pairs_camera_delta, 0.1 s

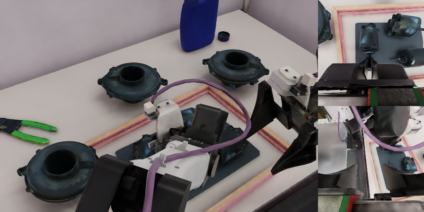R 189 80 679, -84 54 -3, -42 -62 67, 88. L 15 131 797, -37 2 93, 86 -37 35, 8. Camera 705, 0 -73 -68

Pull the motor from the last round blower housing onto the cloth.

R: rotation rx=-0.1 ry=+0.1 rz=+0.0 grip=+1 | L: position x=-4 y=+64 z=-4 rotation rx=-13.1 ry=+1.5 rz=+2.4 grip=-8
